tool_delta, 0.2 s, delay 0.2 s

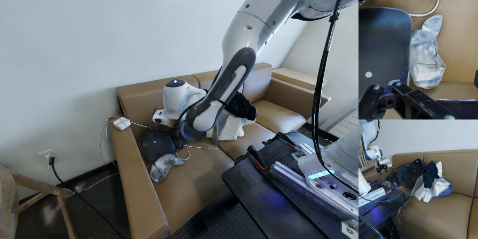R -7 506 359, 0 100 -3, 54 -2 -84, 88. Camera 760, 4 67 75, 100 -6 0

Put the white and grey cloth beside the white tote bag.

R491493522502502501501
